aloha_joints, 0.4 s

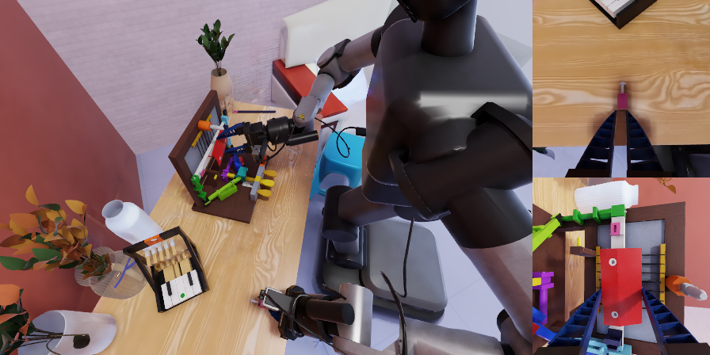R joints -40 -42 72 -109 43 57 -82, 489 -31 222, 92 35 -20, 20 3 98, 63. L joints 44 47 5 -119 40 31 88, 217 405 53, 57 -3 -82, -5 -100 0, 14. Camera 220 458 796, 13 -55 -83, -97 -22 -1
[0.762, 0.823, 0.090, -2.085, 0.698, 0.536, 1.529, 0.13, -0.705, -0.725, 1.256, -1.898, 0.748, 0.993, -1.429, 0.62]

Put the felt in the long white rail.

[0.762, 0.823, 0.090, -2.085, 0.698, 0.536, 1.529, 0.13, -0.663, -0.590, 1.179, -1.856, 0.740, 1.097, -1.528, 0.22]
